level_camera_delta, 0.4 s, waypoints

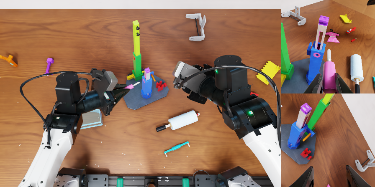R 128 637 284, -48 62 62, 43 -46 78, 34. L -51 694 258, 84 33 44, 52 -21 -83, 13. Camera 909, 0 94 33, 100 0 0

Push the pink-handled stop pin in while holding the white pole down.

R460497508474536510499 L496551520500509490487
